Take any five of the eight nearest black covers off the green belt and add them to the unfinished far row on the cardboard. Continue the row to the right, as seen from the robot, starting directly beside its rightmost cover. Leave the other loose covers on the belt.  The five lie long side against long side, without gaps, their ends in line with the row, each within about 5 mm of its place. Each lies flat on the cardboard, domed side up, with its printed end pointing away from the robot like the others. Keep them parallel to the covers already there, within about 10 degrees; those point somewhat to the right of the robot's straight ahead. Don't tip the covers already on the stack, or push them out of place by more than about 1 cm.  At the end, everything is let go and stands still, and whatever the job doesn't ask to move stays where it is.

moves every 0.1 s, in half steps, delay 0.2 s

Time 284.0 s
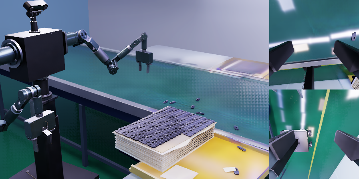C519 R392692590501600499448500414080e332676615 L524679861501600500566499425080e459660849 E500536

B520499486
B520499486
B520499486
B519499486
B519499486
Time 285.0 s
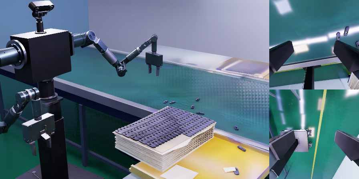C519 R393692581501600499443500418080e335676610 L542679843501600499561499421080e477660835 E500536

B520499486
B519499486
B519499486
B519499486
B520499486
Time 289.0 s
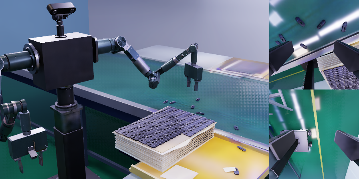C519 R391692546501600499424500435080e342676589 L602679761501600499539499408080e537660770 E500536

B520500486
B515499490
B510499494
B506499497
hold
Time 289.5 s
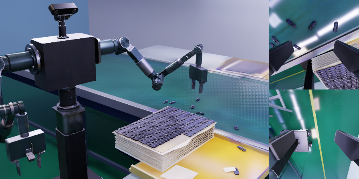C519 R390692542501600499422500438080e343676586 L607679751501600499537499407080e542660763 E500536

hold
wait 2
L508510494e501498496
L529536474499496502500e504498483
L549570452497490503500e505496468
L560596436497488503500e507496457
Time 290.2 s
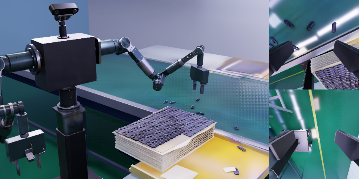C519 R390692542501600499422500438080e343676586 L612685747500600499539499408080e543660758 E500536

L561612426499490502500e506494448
L552616424502492501500e506492445
L537606432502494501500e507490451
L524584445502496501500e503492461
L511550465e502494476
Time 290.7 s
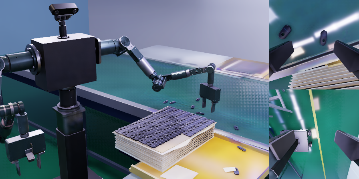C519 R390692542501600499422500438080e343676586 L626711731500600498547499412080e545659749 E500536

L503516487e500498490
hold
hold
hold
hold
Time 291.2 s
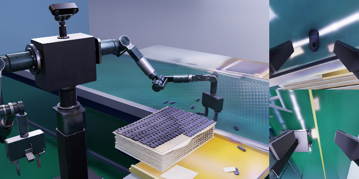C519 R390692542501600499422500438080e343676586 L627718726499600499547499412080e545658744 E500536

L501504498501500498460
L501510498501500498460
L498512499500500500477
L500510500500498500491
L500508500
L500508500
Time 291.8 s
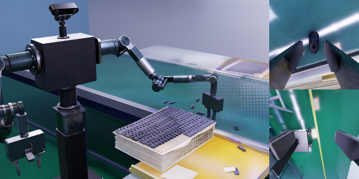C519 R390692542501600499422500438080e343676586 L628719726501600499548499412038e545658745 E500536

L500508500
L500506500
L500504500
L500504500
L500506500
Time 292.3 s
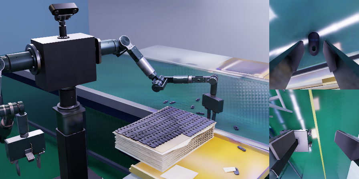C519 R390692542501600499422500438080e343676586 L628721726501600499548499412037e545658744 E500536

L498506499
L500504500
L500504500
L500504500
L500504500
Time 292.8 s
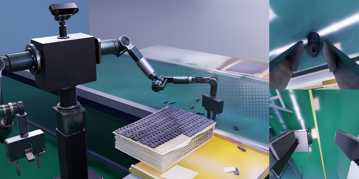C519 R390692542501600499422500438080e343676586 L628722726501600499548499412037e545658744 E500536

L500504500
L500506500
L500506500
hold
hold
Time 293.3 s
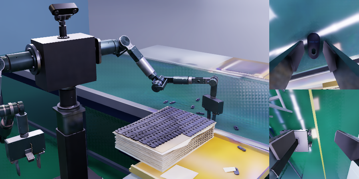C519 R390692542501600499422500438080e343676586 L628724726501600499548499412037e545658744 E500536

hold
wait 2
L500500500500500500463
L500500500500500500463
L500500500500500500481
L500500500500500500481
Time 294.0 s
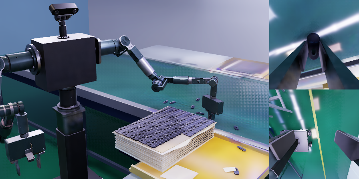C519 R390692542501600499422500438080e343676586 L628724726501600499548499412020e545657743 E500536

L500500500500500500481
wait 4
L500476490500504500490e505494494
L500420472499518502490e512480482
L497356453497534500490e521466468
L485318452498540499490e525458461
L477312458500540497490e525454461
L472338472500534497490e522456467
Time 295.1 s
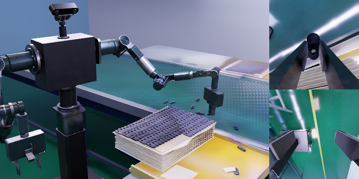C519 R390692542501600499422500438080e343676586 L624692718499600500524500403020e548652739 E500536

L481400485498520496490e512472479
L495460493498506499490e505488491
L500492497
hold
hold
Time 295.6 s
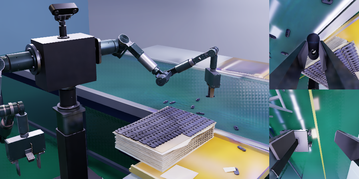C519 R390692542501600499422500438080e343676586 L621675715500600499512499401020e551647733 E500536

hold
L493508474500508500490e495502488
L472532402500526503490e481508456
L436556313502550507490e463510416
L395564250502568507490e445506385
L356554221500576503490e427500372
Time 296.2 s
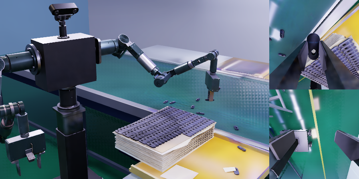C519 R390692542501600499422500437080e343676586 L612683688498600501486501401020e544647721 E500536

L324538220497578500490e417492372
L317516254497574497490e415484386
L339500311495560496490e427480412
L395496388497536497490e454486449
L459496459498512499490e481494482
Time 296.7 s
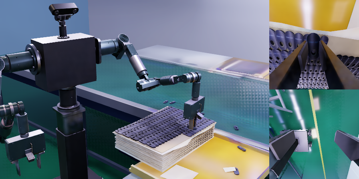C519 R390692542501600499422500438080e343676586 L572690628499600500432499427020e529646697 E500536

L494498495
hold
hold
hold
L501506506
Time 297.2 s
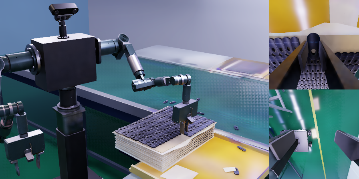C519 R389692542501600499422500438080e342676586 L566689623499600499428499431020e525645692 E500536

L501514508
L500516510
L500514510
L502512510e515510517
L501510508e516506518
L502510510
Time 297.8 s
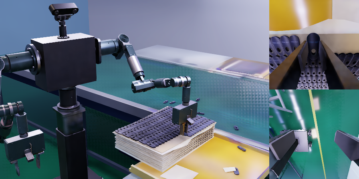C519 R389692542501600499422500438080e343676586 L567693625499600499428499431020e525648694 E500536

L501508506
L501508506
L501506506
L499506504
L500506503e511502512
